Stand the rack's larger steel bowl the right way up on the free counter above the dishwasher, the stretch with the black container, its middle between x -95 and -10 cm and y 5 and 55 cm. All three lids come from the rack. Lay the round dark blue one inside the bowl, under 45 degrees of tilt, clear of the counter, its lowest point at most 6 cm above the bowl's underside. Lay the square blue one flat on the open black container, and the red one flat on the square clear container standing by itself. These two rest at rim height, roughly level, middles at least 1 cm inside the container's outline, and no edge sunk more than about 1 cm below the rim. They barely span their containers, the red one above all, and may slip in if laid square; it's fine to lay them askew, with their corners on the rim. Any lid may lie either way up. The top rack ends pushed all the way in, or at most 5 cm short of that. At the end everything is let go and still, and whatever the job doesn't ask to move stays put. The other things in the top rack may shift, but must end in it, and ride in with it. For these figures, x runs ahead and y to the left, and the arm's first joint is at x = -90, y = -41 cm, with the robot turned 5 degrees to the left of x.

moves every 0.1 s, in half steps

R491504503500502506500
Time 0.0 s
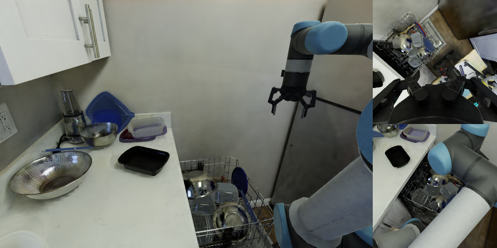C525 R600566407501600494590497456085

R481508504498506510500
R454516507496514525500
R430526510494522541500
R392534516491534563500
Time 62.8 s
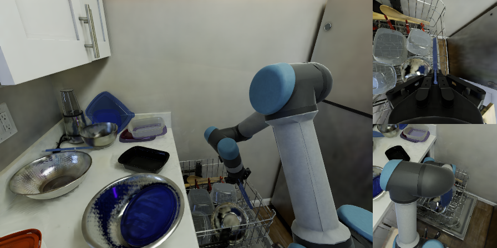C525 R572658422536588530591459510005

R484438501
R490464501
R494480503
R494488503
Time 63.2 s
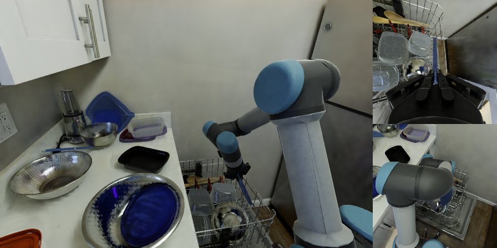C525 R570652422536588530591459510005

R497496503
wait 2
R500506500
R500506500
R501504499
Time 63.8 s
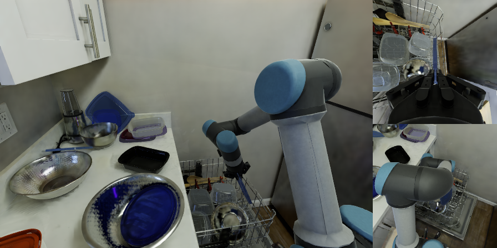C525 R570651422536588531591459510005

R501504499
R501504499
R501504499
hold
hold
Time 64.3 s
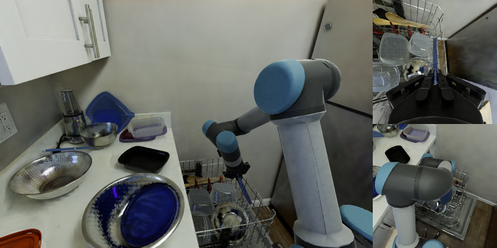C525 R570652422536588531591459510005

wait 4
R494484497498500507495
R487470495498502515495
R469432493496504537495
R451398491495506554495
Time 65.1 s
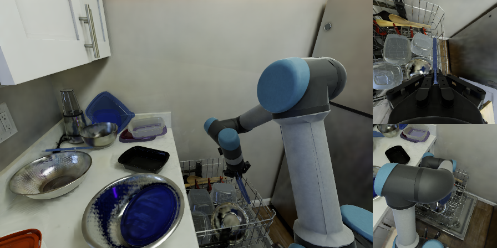C525 R569649422531591529593465510005

R429364495493506572495
R414340498493508586495
R395322505492508597495
R381308510493510604495
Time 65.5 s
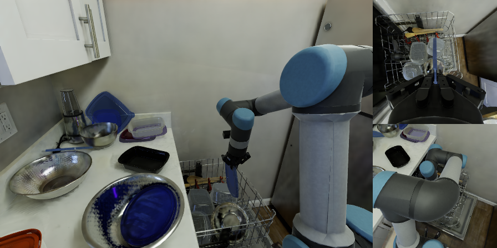C525 R559632421500597525600498507005

R368302514492510609495
R359298516493510610495
R351302516493510613495
R342306516493510613495
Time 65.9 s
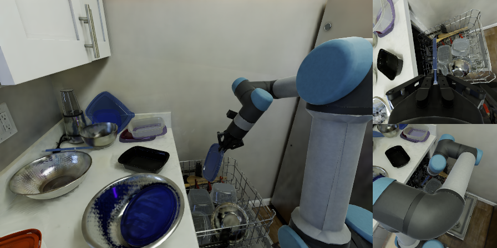C525 R542610423458588523590543502005

R334316513493510613495
R326324509492510612495
R313344502492510609495
R306360495492508603495
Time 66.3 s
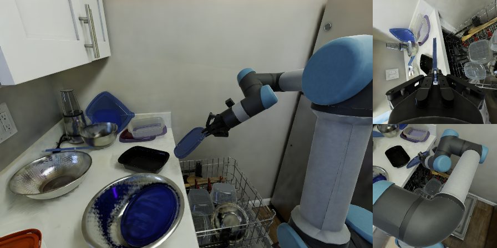C525 R521591425424561524561579496005

R301394483494506585495
R299422472495502568495
R308460461496500545495
R316486455498498530495
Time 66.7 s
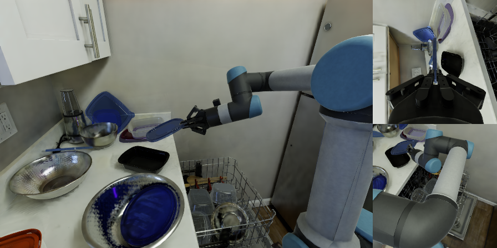C525 R498581423410536525535593493005

R351502461499500517495
R382510468500500508495
R423508479
R452504487
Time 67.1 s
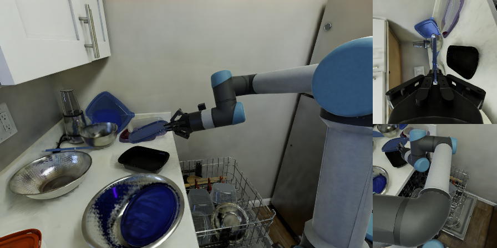C525 R483583418408532525531595492005

R473500492
R486498497
R493496498
R494494500
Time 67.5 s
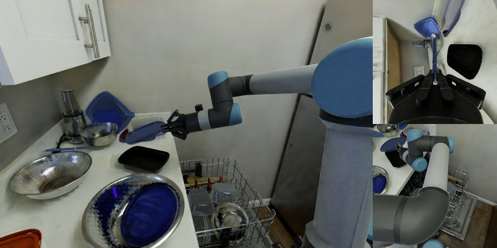C525 R481583418408532525531595492005

R499496501
hold
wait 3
R499516501500500503495
R494530503501500507495
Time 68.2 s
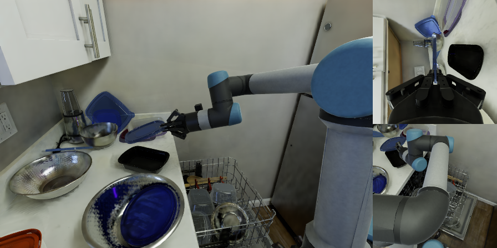C525 R480583418408531525530595492005

R487566507502500511495
R478596509504500519495
R476618509504500519495
R476632509504500519495
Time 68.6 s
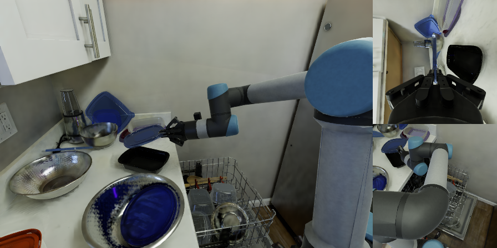C525 R478592420406525525524597494005

R481628504502500514495
R489622500501500510495
R494600497500498506495
R497582494
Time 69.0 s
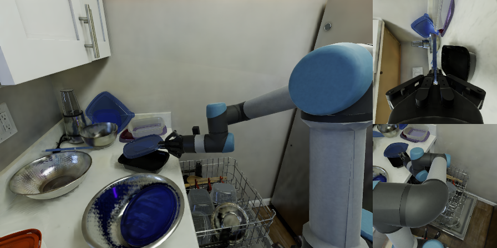C525 R476606421405519526519598495005

R497560494
R500542494
R502528496
R502518496
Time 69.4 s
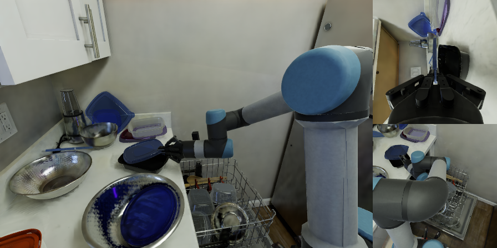C525 R476611420405519525518598496005

R502512496
R502508496
R502506496
R500504497
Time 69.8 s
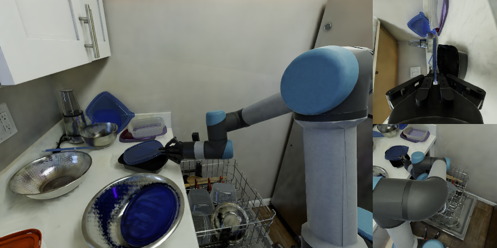C525 R476612420405519525519598495005

hold
hold
hold
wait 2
R500498500500500500515
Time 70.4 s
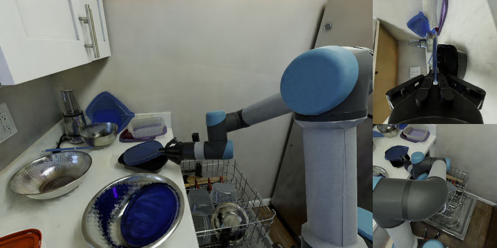C525 R476613420405519525519598495005

R500498500500500500515
R499500501497500491515
R499504501496500481515
R497510503491500464505
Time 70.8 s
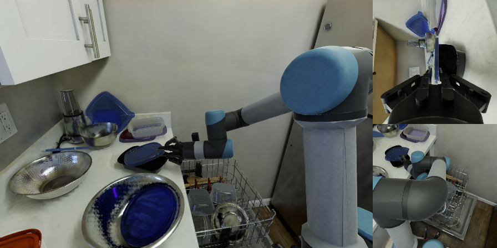C525 R476613420406523524522597494020

R497514503488500449500
R497518503484500436510
R500520500481500427510
R509518497484500433510
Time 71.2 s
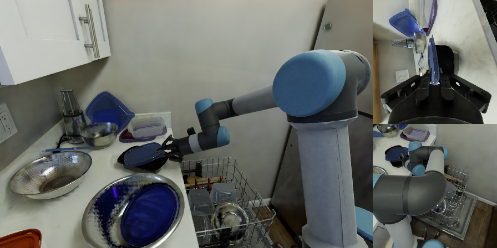C525 R476615420414546523544589488025

R519516494485500440510
R533506491490498457500
R544498489493498471500
R561486489495498483500
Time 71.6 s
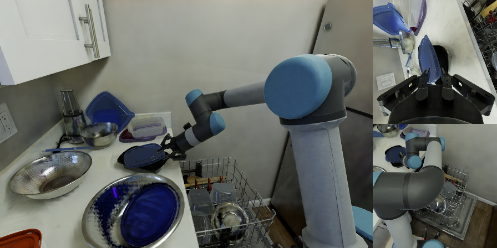C525 R479617419425564520561577483030

R575476490498500489500
R606478500499500493470
R633486508499500493470
R662510524497498491470
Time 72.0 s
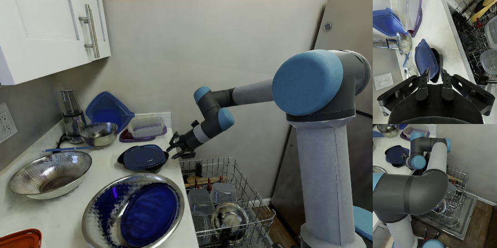C525 R491615419428567519565574483023

R684532536499498490490
R695554548498498489485
R702570555498498489500
R702580561498498489500
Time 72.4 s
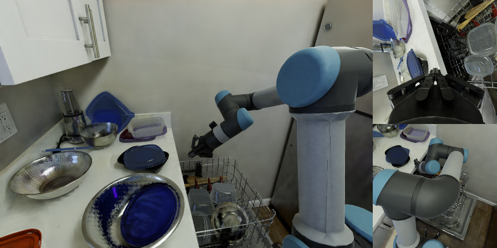C525 R513621425431571518568571483001

R702588564498498489500
R699596566498498489499
R697600568496498490499
R696604569496498490499
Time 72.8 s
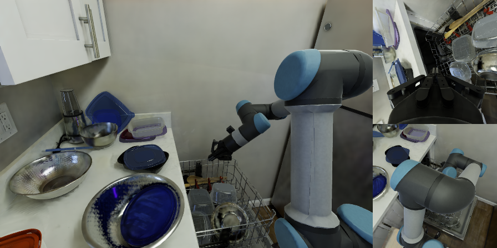C525 R537632433435574516572567483001

R694608571495498488499
R691610570496498487499
R690614572496498487499
R687618572496498487499
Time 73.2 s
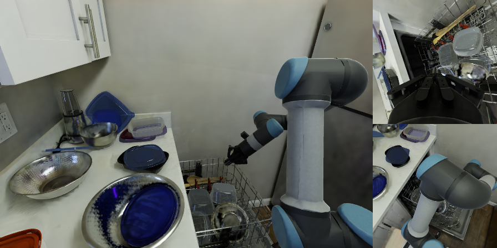C525 R560645442439578515576563482001

R686622573498498489499
R684626574498498489499
R681630574498498489499
R676636574498498489499
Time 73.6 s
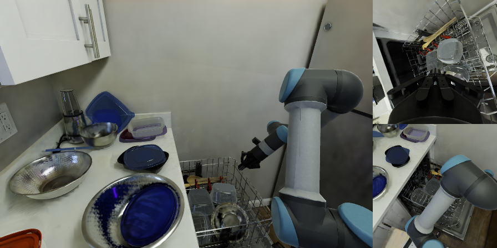C525 R582660451443581513579559482001

R671642573496498487499
R660654569496498487499
R649664566496498487499
R622666558498498489499
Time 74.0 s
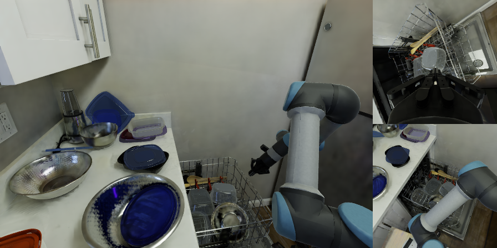C525 R601678459447584511582554482001

R602666550498498489499
R571640538499498490499
R547614527499498493499
R529576517
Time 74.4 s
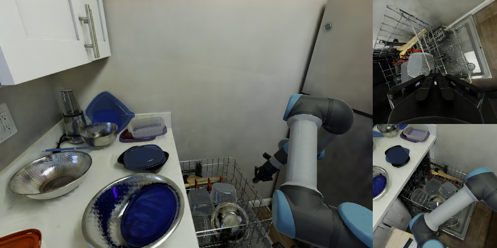C525 R610695464450586510584551482001

R517546509
R511526506
R507512504
R506506503
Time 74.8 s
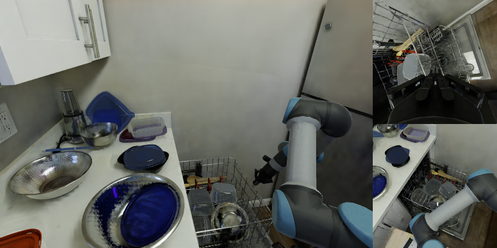C525 R611699464451586509585550482001

R504504504
R503502503
hold
hold
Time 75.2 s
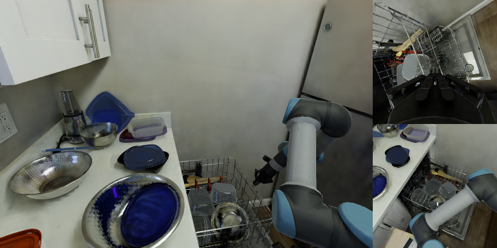C525 R612700465451587510585550483001

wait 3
R496500498
R492500497
R483500497500502500499
R475500493
R468498492
R463496493
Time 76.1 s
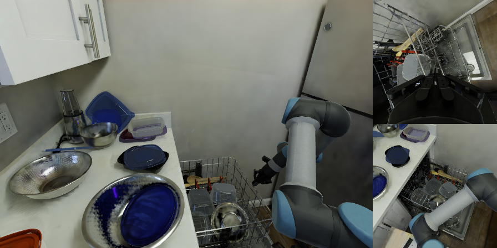C525 R610700464451587510585550482001

R461496493
R458494493
R451494491
R444494490500500503499
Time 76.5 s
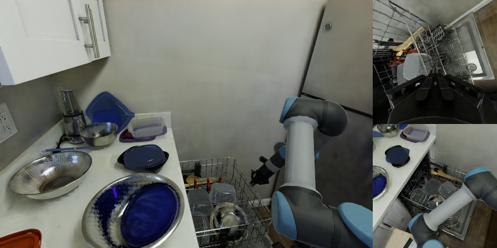C525 R605700464451587510585550482001

R427494489501498504499
R413496486503496509499
R393496482502494511499
R376496479502492514499
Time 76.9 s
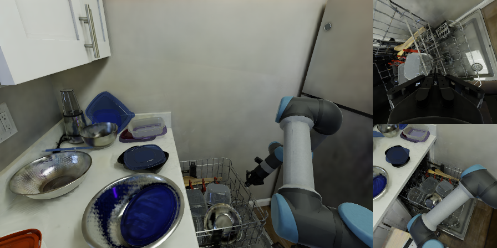C525 R596701462449585510584552483001

R357496475504490519499
R341496473502490520499
R324496470503490521499
R313498466503488524499
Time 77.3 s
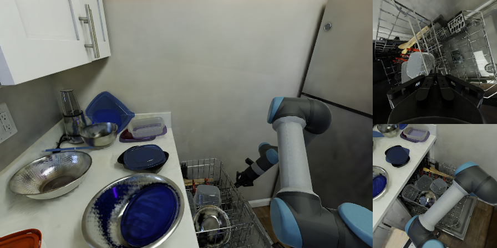C525 R578700460442581509580558487001

R302498463503488524499
R296500460502488523499
R292500459501488521499
R291500457499488520499
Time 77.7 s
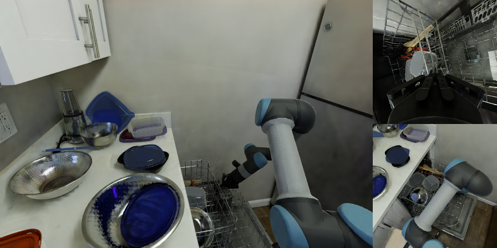C525 R555700456435576508575566492001

R288500457501490518499
R288500457499490517499
R291500457501490516499
R291500457499490514499
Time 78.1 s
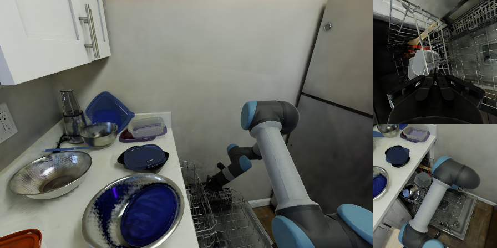C525 R530700452430571505571571495001

R296500457500492511499
R301500459498492510499
R310500461498494507499
R320500462500496506499
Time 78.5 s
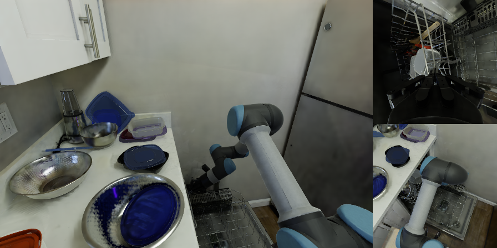C525 R507701447427568503568573497001

R337500466
R353500468
R376500473
R396500477
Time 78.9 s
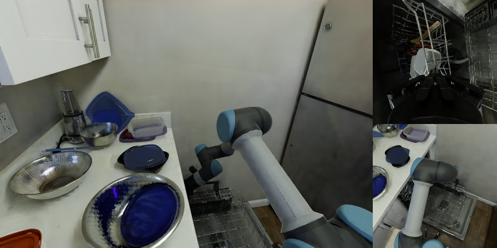C525 R489701444426567503567574498001

R421500480
R441500484
R461500487
R475500491
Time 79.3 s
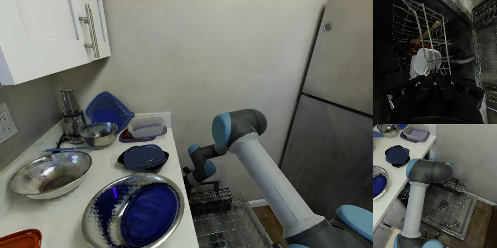C525 R482701443426567503567574498001

R485500492
R492500494
R495500494
R499500496
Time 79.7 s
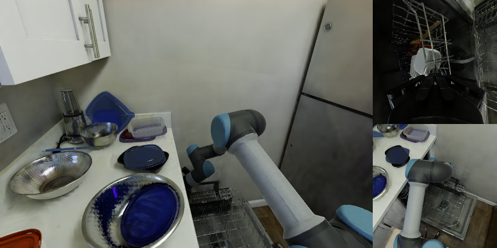C525 R480701442426567503567574498001

hold
hold
R506500500
R510498502
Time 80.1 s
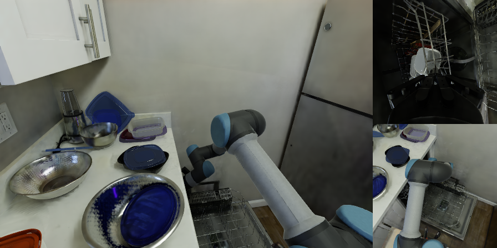C525 R480701442426567503567574498001

R527494502
R542490504
R568480505
R590470506
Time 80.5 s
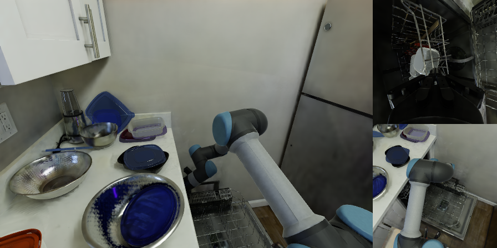C525 R484700442426567502567574498001

R622454504
R646440501
R657428496500502500539
R662420492500502500539
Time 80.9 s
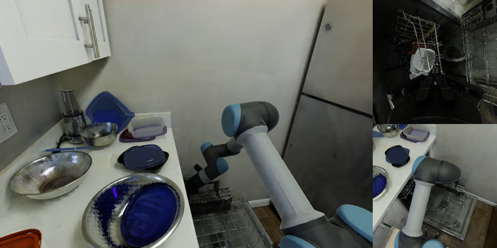C525 R500694442426567502567574497001

R635428492500502500539
R608438493500500500539
R572458495500500500525
R544472500501500499510
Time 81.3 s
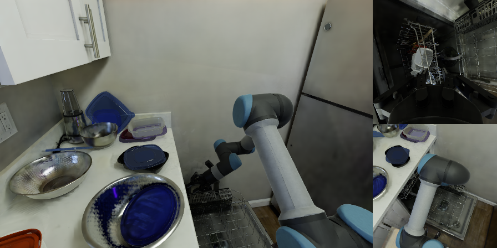C525 R513687441426567502567574497040

R525484501
R514490503
R508492503
R506494503
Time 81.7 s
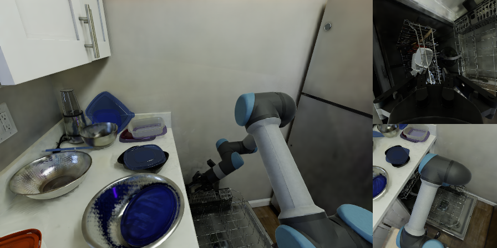C525 R515686440426567502567574498040

R506496503
R503496503
hold
hold
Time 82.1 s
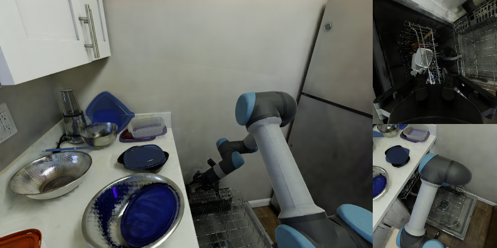C525 R516685441426567503567574498040

hold
hold
hold
hold
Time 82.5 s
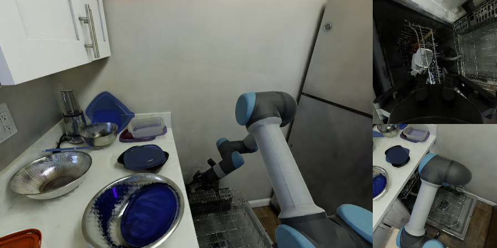C525 R516685441426567503567574498040

hold
hold
hold
hold
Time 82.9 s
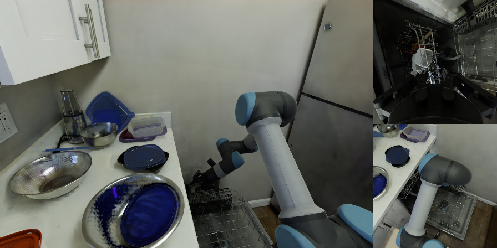C525 R516685441426567503567574498040

hold
hold
hold
hold
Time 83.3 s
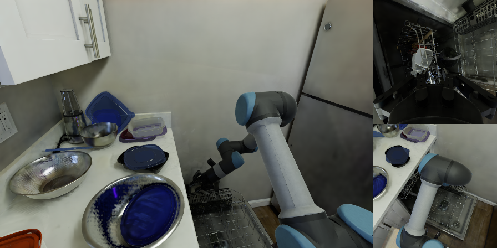C525 R516685441426567503567574498040

done
